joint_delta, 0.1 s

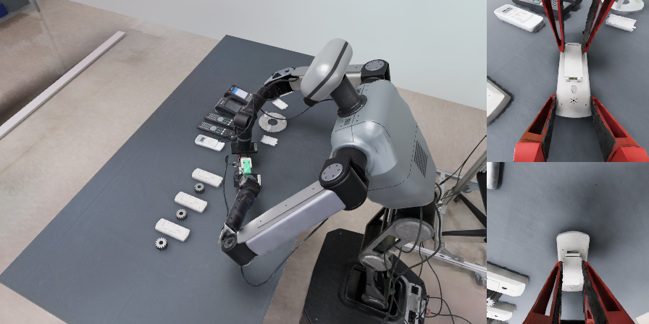R joints 20 166 -82 -23 -88 147, 407 -41 46, 1 0 -100, -88 -48 -1, 24. L joints 0 145 -62 69 43 -36, 370 22 15, 36 -64 -68, -88 -48 0, 49. Camera 25 835 1167, 26 -59 -76, -91 -40 0

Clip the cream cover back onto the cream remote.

R490501497493501499495 L500500500500500500457
